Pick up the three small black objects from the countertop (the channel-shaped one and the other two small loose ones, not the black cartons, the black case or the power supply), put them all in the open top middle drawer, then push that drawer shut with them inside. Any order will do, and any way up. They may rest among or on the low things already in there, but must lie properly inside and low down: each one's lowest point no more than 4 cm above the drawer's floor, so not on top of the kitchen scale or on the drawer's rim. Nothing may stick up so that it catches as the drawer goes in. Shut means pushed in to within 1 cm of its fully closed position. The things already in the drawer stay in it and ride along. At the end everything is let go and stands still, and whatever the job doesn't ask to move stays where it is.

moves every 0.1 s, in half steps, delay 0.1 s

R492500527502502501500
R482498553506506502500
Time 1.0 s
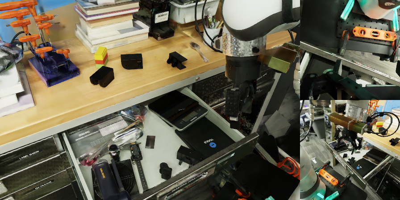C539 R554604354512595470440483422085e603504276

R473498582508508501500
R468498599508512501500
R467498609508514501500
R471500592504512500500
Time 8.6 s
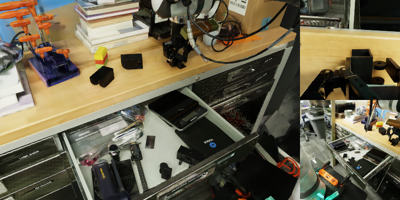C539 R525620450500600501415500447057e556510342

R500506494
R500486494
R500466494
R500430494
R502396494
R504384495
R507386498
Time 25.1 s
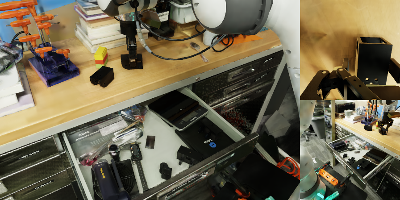C539 R481619451500600500513500401055e539524350

R500502496500506500460
R500502496500504500460
R501502496500502500460
R501502496500502500460
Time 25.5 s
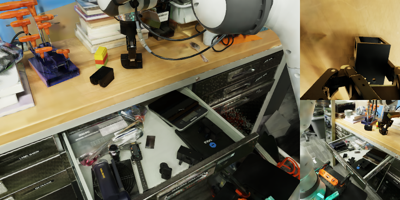C539 R481619451500600500511500401045e539524350

R501502496
R501502496
R501502496
R501502496
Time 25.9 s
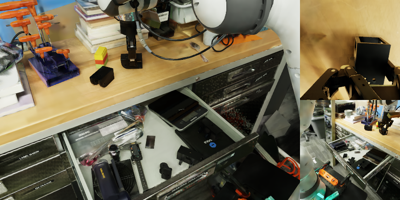C539 R481619451500600500510500400045e539523350

R501482496
R501460496
R501424496
R503390497
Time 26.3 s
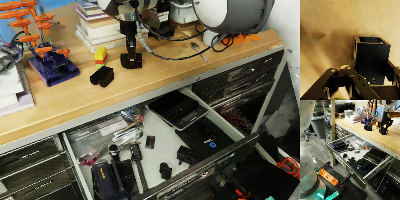C539 R480617451499600501510501400045e540522349

R505384498
R507394498
R509428499
R512460502498498493490
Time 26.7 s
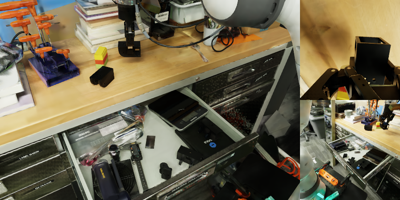C539 R479603450497600501510501400045e542520347

R511480504498498493490
R513488505498498493490
R513488505498498493490
R513488505498498493490
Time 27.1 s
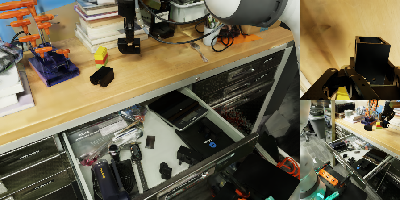C539 R480602450498600500510501400045e542519347

R510488508498498493490
R505490508
R501496509
R499502508
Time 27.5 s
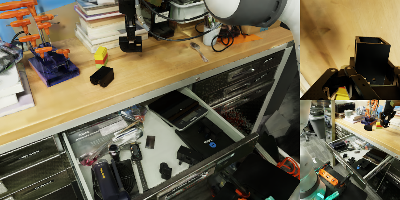C539 R481600450500600500511500401045e542520348

R498506506
R499504504
R500502500
hold
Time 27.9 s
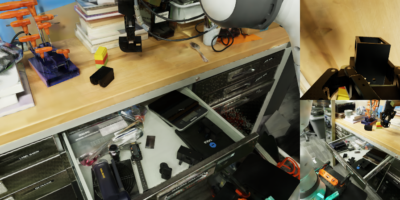C539 R480601451500600500511500401045e541521348

R503496499
R503496499
R503498497
R501498496
R501498496
R501498496
R501498496
R510500469500512500490
R520502443500522500490
R530504417500532500490
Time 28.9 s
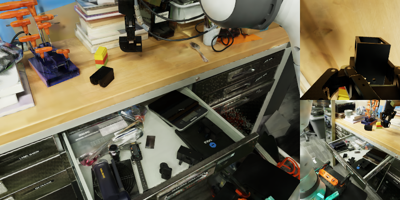C539 R481601450501600499507499400045e542519347

R533504401502538501490
R534502400506538502490
R537504397505538504490
R539506393505540504490
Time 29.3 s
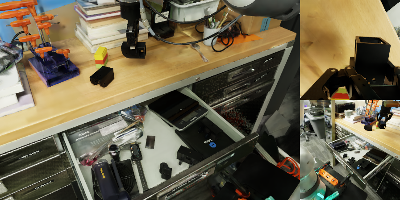C539 R485601438502600498489498401045e546511339

R539508397505538504490
R539510397505540504490
R539512397507540505490
R536512400507538505490
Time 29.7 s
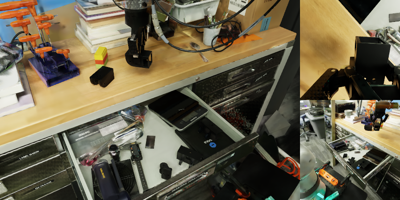C539 R490602424502600497470498405045e554504330

R535518402507540503490
R535524402507540505490
R533528408507538505490
R530540411507538505490
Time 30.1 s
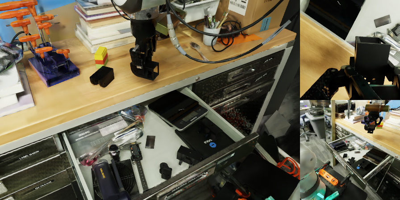C539 R495605411502600497453499412045e561500322

R528548415507540505490
R524552419507538505490
R522560425507540505490
R521566429507540505490
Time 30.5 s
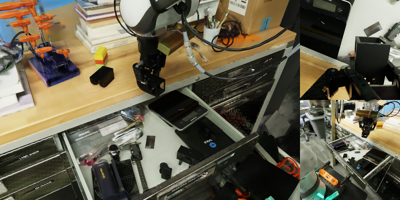C539 R499613400502600497437499422045e566498317

R518566436507538503490
R517570438507538503490
R517572440507540505490
R515570444507538505490
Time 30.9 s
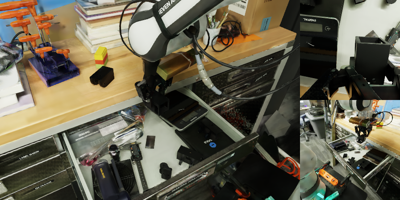C539 R502623391502600498423500436045e568497315

R512574451507532505490
R509580459505528504490
R505572470505522504490
R500578483505514504490
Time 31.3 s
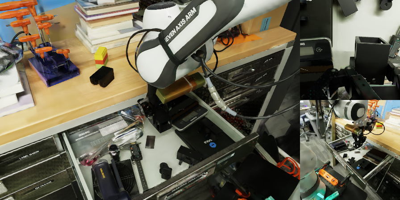C539 R505634384501600498415500447045e567497315

R494580493505510504490
R493578497503506503490
R490560498503506503490
R487552499501506503490
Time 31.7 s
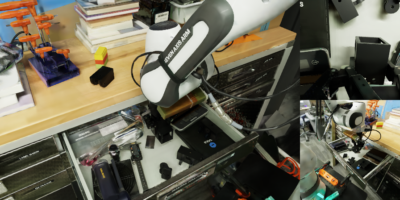C539 R506644383502600499414501448045e562499319

R485544499502506505490
R485540501502506505490
R485534501502504505490
R487530501502504505490
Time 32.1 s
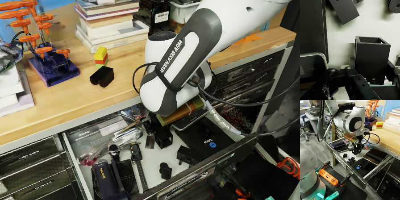C539 R506649383502600499414501449045e558500322

R487528501502504505490
R487526501502504505490
R489528502
R489528502
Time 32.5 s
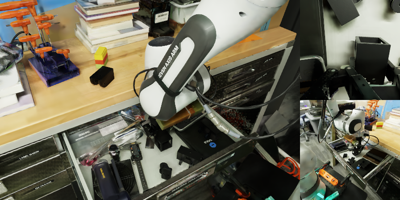C539 R506652383502600499414502450045e556501324

R489522502500502504514
R489518502500502504513
R488512504502502505513
R487508506502500505506
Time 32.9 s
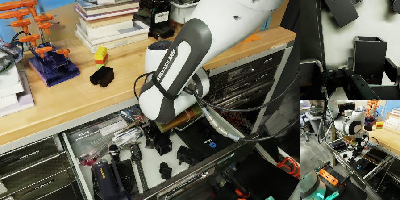C539 R506654382502600499413502450058e555502325

R487508506
R488508504
R490508503
R495506502
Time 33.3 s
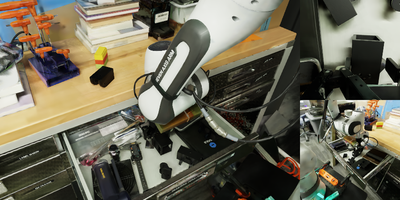C539 R505654383500600500413500450057e554502325

R499504504
hold
hold
hold
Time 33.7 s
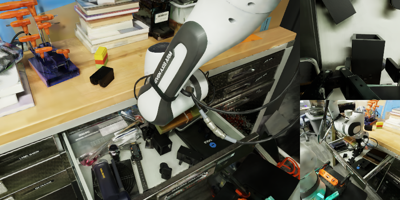C539 R505655383500600500413500450057e553503325

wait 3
R501474498
R501448498
R501404498
R505364493
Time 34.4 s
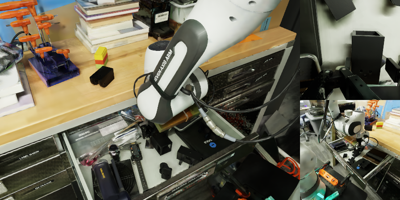C539 R503652384499600500413499450057e556501323

R500340500499510497500
R498330506499520497500
R487340517500534496500
R479356528500544494500
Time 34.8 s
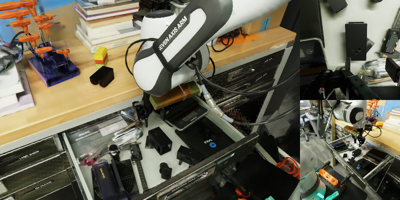C539 R499629386497600499411497455057e566498316

R463376541500552494500
R452392552499554491500
R446418557499552491500
R443438560497548490500
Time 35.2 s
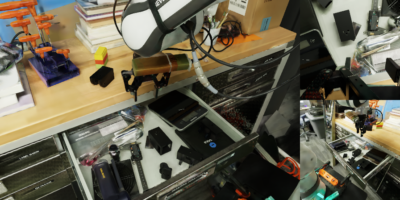C539 R490609394495600501402496480057e568497314

R446458558497544490500
R443474560497542490528
R438482562495542490528
R437486559495542490525
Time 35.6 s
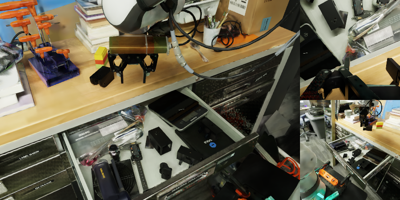C539 R482605401496600502400496496068e562499318

R433490562495542492516
R429492563496542494508
R431492562496542494500
R435492559496540494500
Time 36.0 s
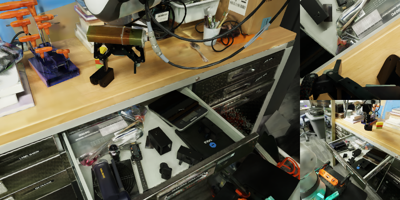C539 R472603410497600502401496514085e553503325

R440492552495538492500
R446492546495534492500
R455492539497530492500
R464492531496526494500
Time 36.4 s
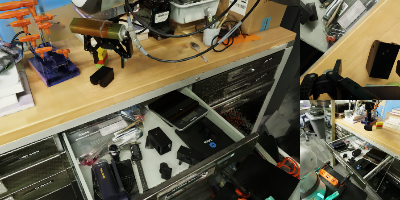C539 R463603417497600501404497528085e546508331

R474492524496522494500
R480492518496520494500
R487492517498518493500
R491492514498516493500
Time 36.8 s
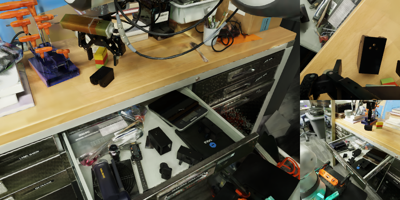C539 R458602421497600501406497534085e541511334

R493492512498516493500
R493492512498516493500
R496492509498514495500
R500494506498512495500
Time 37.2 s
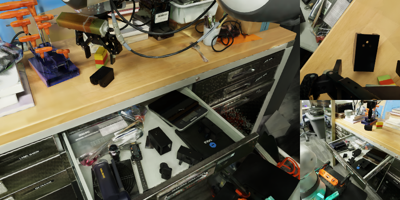C539 R456602423497600501407497538085e539513336

R506494502497512492500
R509494499497510492500
R509492499498510493500
R509492499498508495500
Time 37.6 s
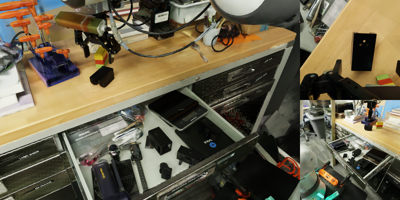C539 R456602423498600500408498539085e539514337

R507494498500506496500
R505496498500504496500
hold
hold
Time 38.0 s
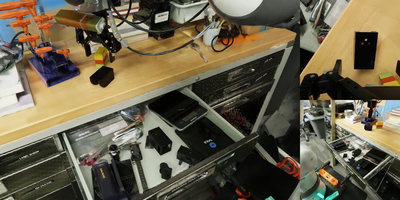C539 R457601423499600500409500542085e538514337

hold
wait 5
R498526499
R496554499500502500500
R494576498
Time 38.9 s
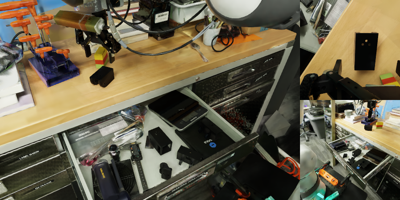C539 R457604423501600499409501542085e537516337

R494588500
R492586499
R494576498
R494550498502502505460
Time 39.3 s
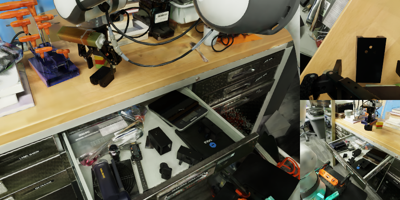C539 R457616423502600499409503542085e535518339

R495526496502502505460
R493508495504502506460
R493502495504502506460
R495502496502502505460
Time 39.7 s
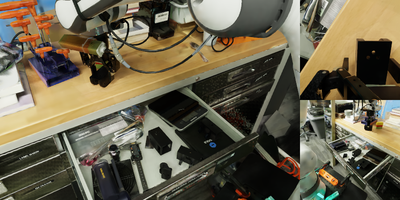C539 R456619423503600499410503543055e534519339

R498502495502500505460
R500500496502500505460
R500502494500500504460
R501502492499500502460
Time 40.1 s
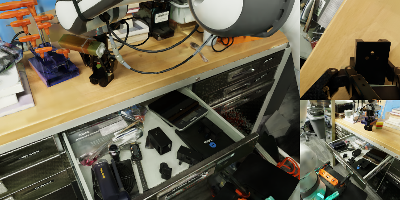C539 R456619424501600501410500543045e534519339

R501502492499500502460
R501502492
R500502494
R500502496
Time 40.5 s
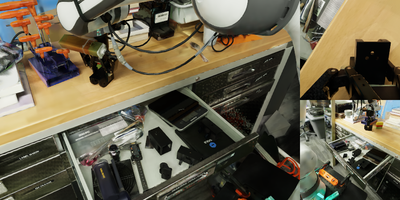C539 R456619423500600501410500543045e535518338

hold
R498482499
R498460499
R500424500
R502390501
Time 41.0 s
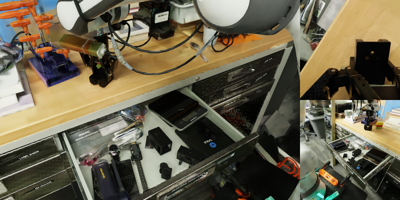C539 R456615422499600501410499543045e536516337

R502384501
R503394503
R502430505
R502462507
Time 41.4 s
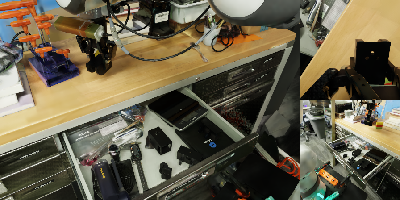C539 R456603422498600501410498543045e538514336

R503482508
R503488510
R503488510
R500488511
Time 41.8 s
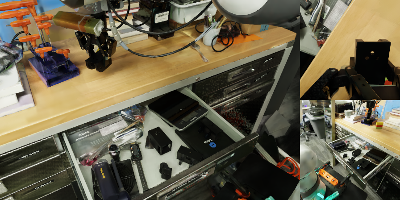C539 R456601421499600500410499543045e539513335

R499492513
R499498513
R500504511
R500504506
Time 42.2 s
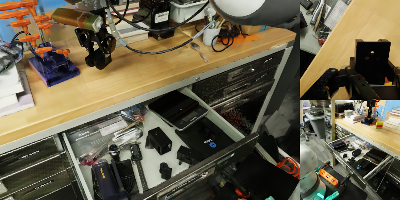C539 R456600422499600500410499543045e538514336

R501504503
hold
hold
R503496499
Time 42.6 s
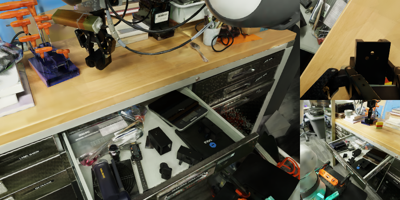C539 R456601423500600500410500543045e538515336

R501496498
R501498496
R501498496
R501498496
R501498496
R501498496
R513500473500494500490
R524502447500488500490
R538506423500482500490
R546506408499476502490
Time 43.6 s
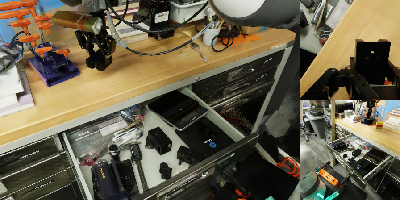C539 R458601417502600499408502540045e540512333

R549506401500472504490
R541506421502476507490
R543510422502476507490
R543514420503474508490
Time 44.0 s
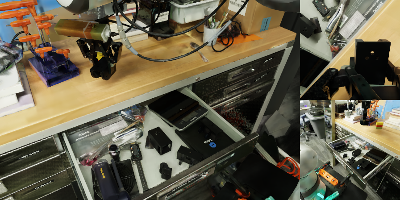C539 R463601407503600498405503532045e546506327

R546518413504470506490
R536514428504476506490
R537518426503474508490
R537524424503474508490
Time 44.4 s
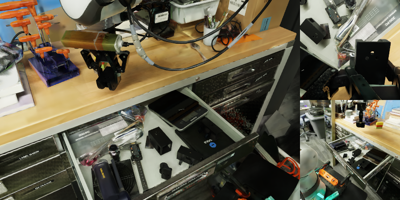C539 R469604394503600499402503521045e554501321

R542532418503472508490
R534528434503476508490
R534532434503476508490
R534538434503474508490
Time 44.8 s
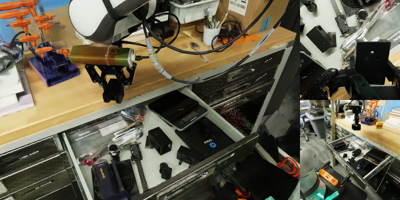C539 R473608385503600498401503513045e559499317

R536546428503472508490
R529538440504476506490
R529540440504476506490
R530544439503474508490
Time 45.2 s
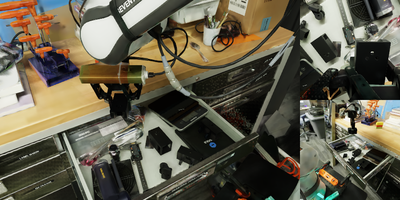C539 R478615375503600498400503501045e563497313

R534550434503472508490
R527542446503476508490
R528542444503476508490
R528542442503474508490
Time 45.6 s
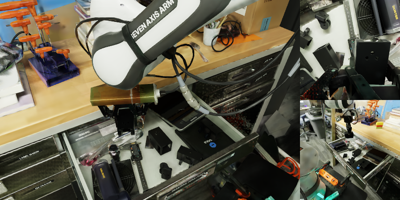C539 R482622367503600498400503493045e566497310

R531548435503472508490
R526540448503476508490
R524548454503478508490
R523556457503480508490
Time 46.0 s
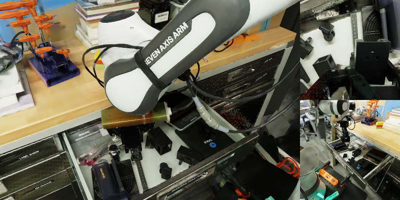C539 R486629358503600498402503483045e567496309

R519560460503480508490
R513570471503484508490
R506572485504490506490
R499572497502492505490
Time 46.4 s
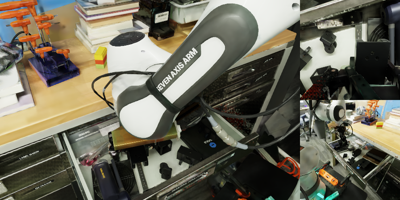C539 R489637352502600499403502477045e566497309

R495556502502494505490
R492550505502494505490
R491544507502496505490
R492540505502496505490
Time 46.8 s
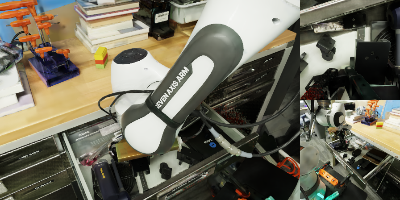C539 R489645352502600499403502477045e561498312

R493534506502496505490
R493530506502496505490
R493528506502496505490
R493526506502496505490
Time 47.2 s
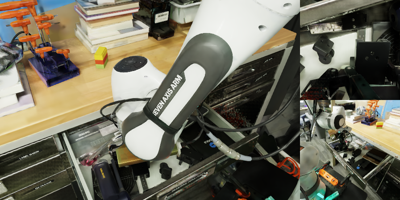C539 R489648352502600499403502477045e558499314

R493528506502496505490
R493528506502496505490
R493522508502496505514
R493516508502496505513
